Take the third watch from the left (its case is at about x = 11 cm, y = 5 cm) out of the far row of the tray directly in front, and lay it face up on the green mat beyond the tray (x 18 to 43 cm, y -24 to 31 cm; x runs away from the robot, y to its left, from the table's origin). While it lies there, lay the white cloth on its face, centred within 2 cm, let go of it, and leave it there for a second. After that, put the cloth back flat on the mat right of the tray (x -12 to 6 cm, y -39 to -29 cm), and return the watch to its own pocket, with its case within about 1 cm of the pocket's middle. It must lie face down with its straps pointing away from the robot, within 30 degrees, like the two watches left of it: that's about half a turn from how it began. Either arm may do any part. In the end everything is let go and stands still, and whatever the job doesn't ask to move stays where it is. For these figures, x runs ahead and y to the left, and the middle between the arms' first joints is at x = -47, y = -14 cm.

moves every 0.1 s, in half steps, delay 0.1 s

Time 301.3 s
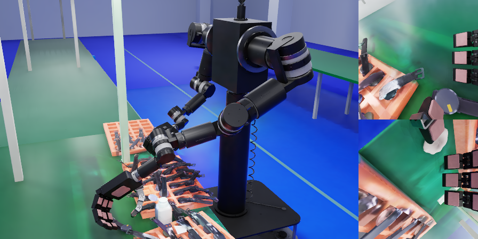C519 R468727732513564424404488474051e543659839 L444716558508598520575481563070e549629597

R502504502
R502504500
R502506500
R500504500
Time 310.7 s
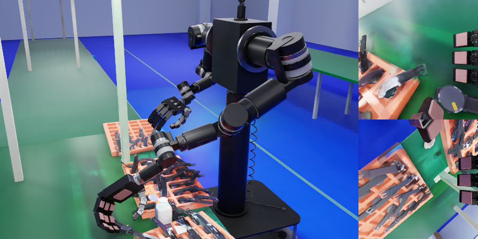C519 R478693754513564424404488473080e554647874 L446720558508598520575481563070e550629597

L502504500
L500504500
L502504500
L502504502
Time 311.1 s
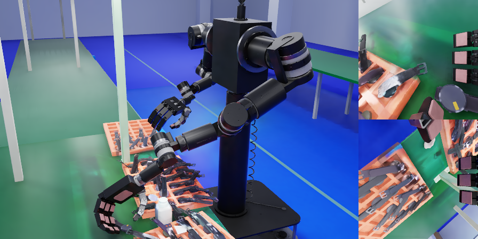C519 R478693754513564424404488473080e554647874 L447720558508598520575481563070e550629597

L502506502
L502504500
L500504500
L502504500
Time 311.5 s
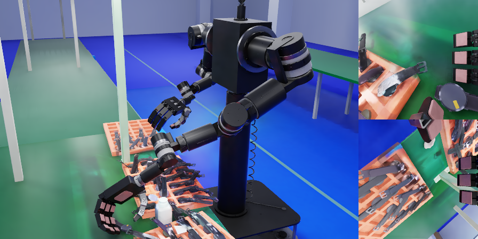C519 R478693754513564424404488473080e554647874 L447722558508598520575481563070e550629597

L502504502
L502504502
hold
hold
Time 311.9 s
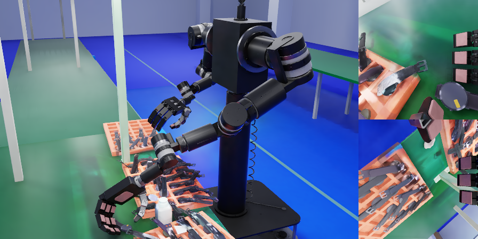C519 R478693754513564424404488473080e554647874 L447722558508598520575481563070e550630597

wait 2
L498502502500500500495
L498502502500500502495
L499502504
L501504504498502500500
L501502504
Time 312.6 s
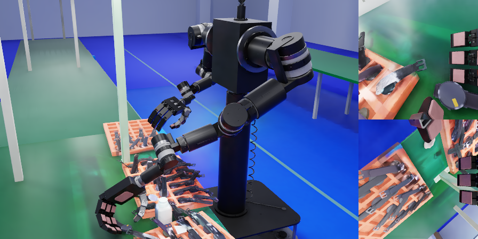C519 R478693754513564424404488473080e554647874 L447722559507598520576482563065e550630598

L501504504
hold
L498502502500502500500
L499502504
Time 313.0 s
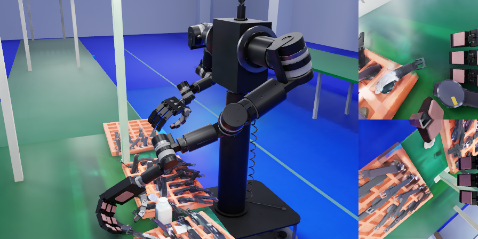C519 R478693754513564424404488473080e554647874 L447723559507598519576482562065e550630598

L499502504
L501502504500502500500
L501502504
L501504504500502500500
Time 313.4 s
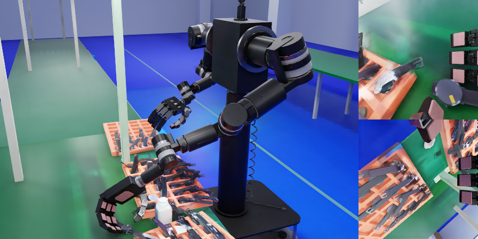C519 R478693754513564424404488473080e554647874 L447723560508598519577482561065e550630598

hold
L498502502500502500491
L499502504500502500491
L499502504
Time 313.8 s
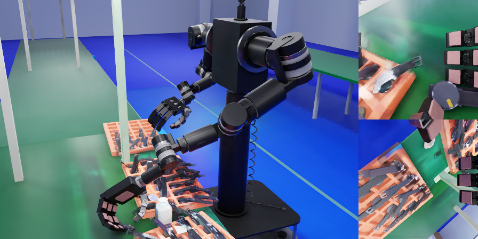C519 R478693754513564424404488473080e554647874 L447723561508598519578482560056e550630598

L501504504498502502500
L501502504e506506499
L501504504
L499502504
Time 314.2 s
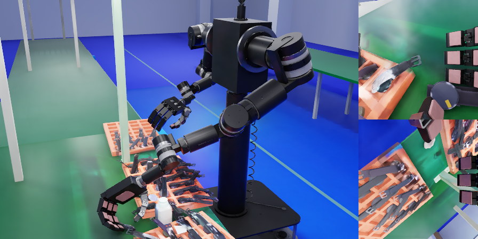C519 R478693754513564424404488473080e554647874 L447724562507598518579483560055e551631598

L498500502500502500496
L501500504
L501498504
L499500504500502500500
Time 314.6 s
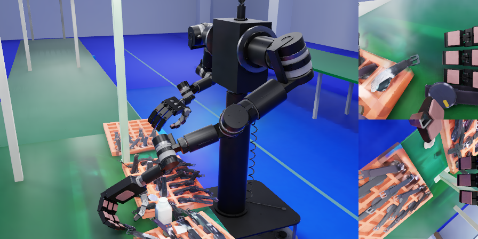C519 R478693754513564424404488473080e554647874 L446724563507598518579483559051e551631598

L499500504
L499498504500502500500
hold
hold
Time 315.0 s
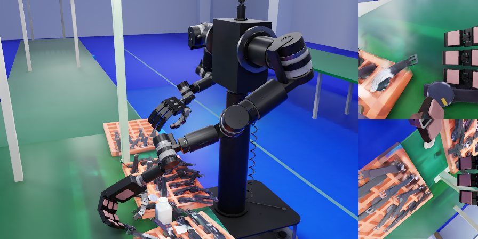C519 R478693754513564424404488473080e554647874 L446723563507598518580483558051e552632598

hold
hold
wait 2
L502498500
L502496502
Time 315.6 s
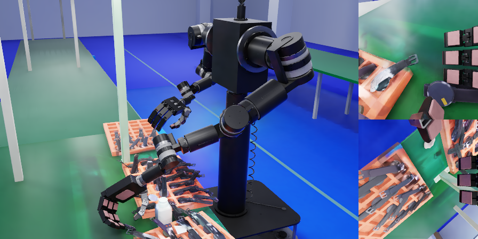C519 R478693754513564424404488473080e554647874 L446723564507598518580483558051e552632598

L502498502498502500500
L503498504
L503498504
hold
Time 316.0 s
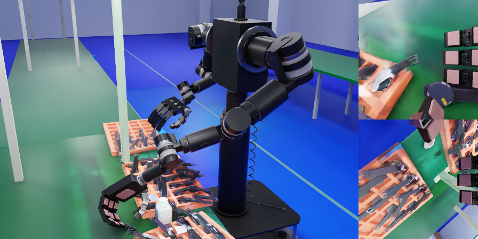C519 R478693754513564424404488473080e554647874 L447723564507598518580484557051e554634598

L502498502
L502496502500502502500
L502496502
L504498501
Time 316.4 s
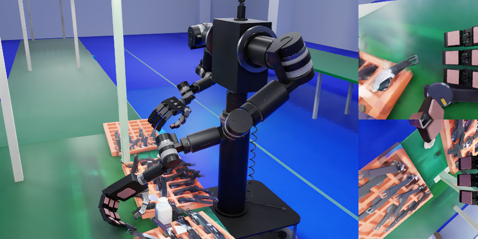C519 R478693754513564424404488473080e554647874 L447722565507598518581484556051e555635598

L503496504
L502498502
hold
hold
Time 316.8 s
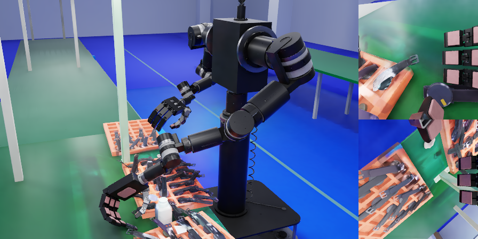C519 R478693754513564424404488473080e554647874 L447722565507598517581484556051e556636598

hold
hold
L500500500498500500500
L500502498496500503500
L500504500
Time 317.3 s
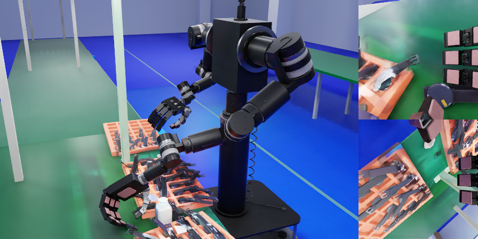C519 R478693754513564424404488473080e554647874 L447722565506598517581485556051e557636598

L502506500496500503500
L502504498494498503500
L502506498494498503500
hold
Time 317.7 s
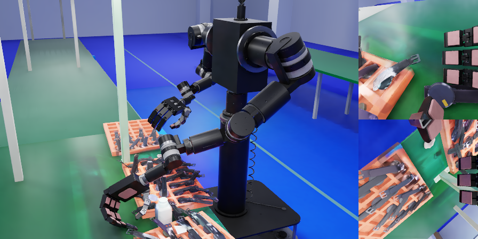C519 R478693754513564424404488473080e554647874 L447723564504599514581489558051e558637599

L500504500
L500504498496500503500
L500502498494500503500
L500504498494500503500
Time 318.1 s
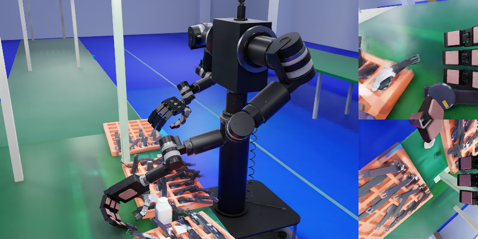C519 R478693754513564424404488473080e554647874 L448724564503599512581491558051e558638599

L500504498494498503500
L502506500
L500504500498500502500
L500502498496500503494
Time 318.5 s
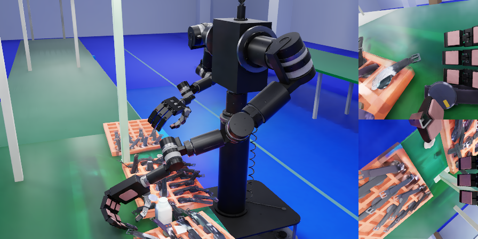C519 R478693754513564424404488473080e554647874 L448725564501600510581493559051e559638600

L501502496494500503494
L501502496496500503500
L501502496496498503500
L499502496494498503500
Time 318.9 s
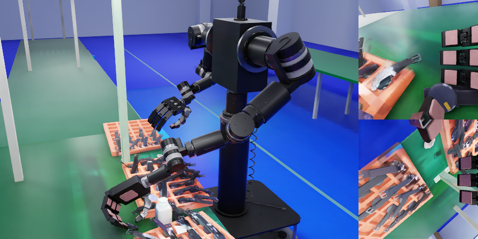C519 R478693754513564424404488473080e554647874 L448725563500600507580496559045e559639601

L500504498
L502502498496500503500
L499502496497498505500
L501504496496498503500
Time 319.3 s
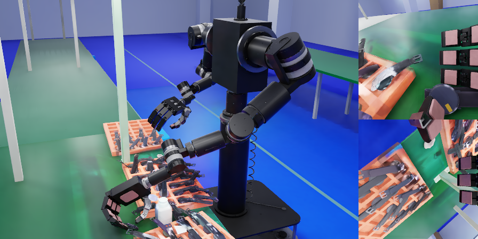C519 R478693754513564424404488473080e554647874 L448726562498600505580499560045e559639601

L501502496494500503500
L500502498494500503500
L502502498
L499502496496498503500
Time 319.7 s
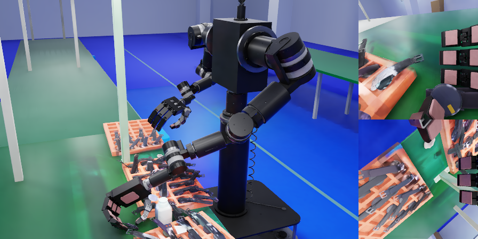C519 R478693754513564424404488473080e555647874 L448726562497600502580501560045e560640602

L501502496497498505500
hold
hold
hold
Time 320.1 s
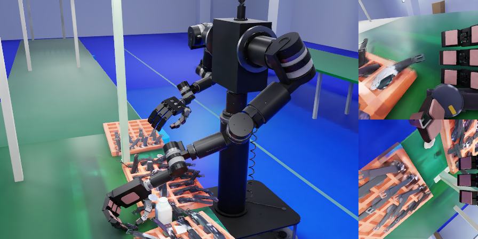C519 R478693754513564424404488473080e555647874 L448727561495600501579503561045e560640602

hold
hold
hold
L500502498498500500492
L499502496498500500492
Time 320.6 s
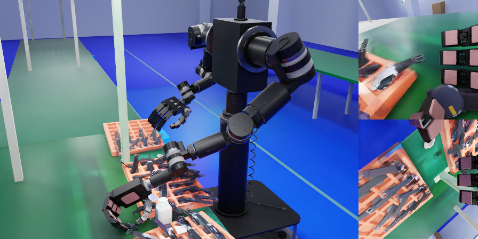C519 R478693754513564424404488473080e555647874 L449727561495600500579504561036e560640602

L499502496498500500494
L499502496498500500492
hold
L500500498500500500493
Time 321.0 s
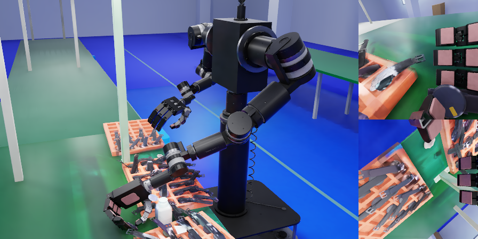C519 R478693754513564424404488473080e555647874 L448727560495600499579505561029e560640602

L500498498500498500494
L498498498498498500494
L498498500498500500493
hold
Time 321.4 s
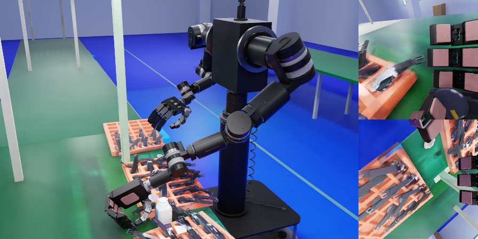C519 R478693754513564424404488473080e555647874 L448727560495600499579505561016e559640602

hold
hold
hold
hold
L502500500500500500495
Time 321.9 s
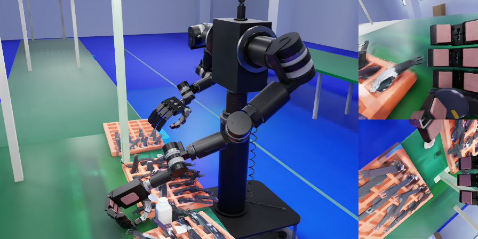C519 R478693754513564424404488473080e555647874 L448727560495600499579505561016e560640602

L502498502500500500495
hold
L504500501
L505498503
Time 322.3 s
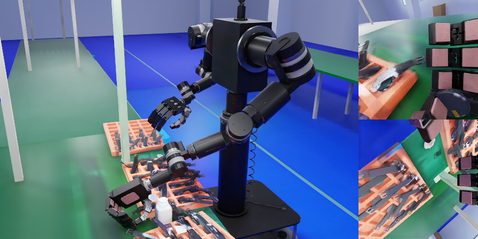C519 R478693754513564424404488473080e555647874 L448726561495600498579505561010e560640603

L502500502
L502500502
L505498503
L505498503
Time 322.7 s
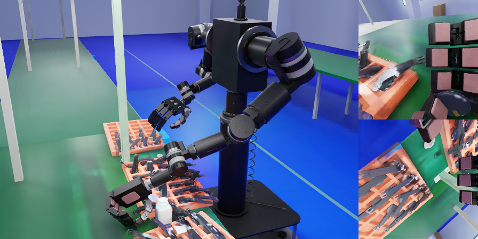C519 R478693754513564424404488473080e555647874 L449726561495600498579505561010e561641603

hold
hold
hold
hold
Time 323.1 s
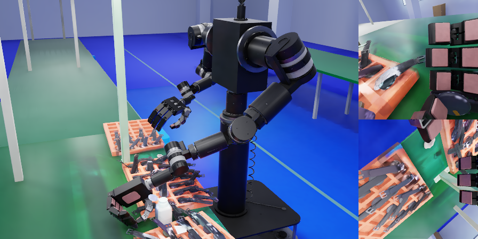C519 R478693754513564424404488473080e555647874 L449726561495600499579505561010e562642604

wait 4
L496500503502502498500
L493500505502504498500
L493498505500504498500
L495498505502504498500
L493498505502504498500
